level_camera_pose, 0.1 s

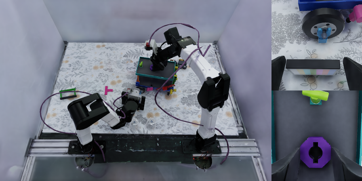R 94 743 592, -69 71 14, 20 -1 98, 42. L -8 896 477, 26 26 93, 96 0 -27, 79. Camera 937, -1 86 50, 100 1 0
R523686398431571514520499598042 L498724369526526593596500473079

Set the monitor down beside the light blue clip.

R523686398431571514520499598000 L497722366526526593596500473079
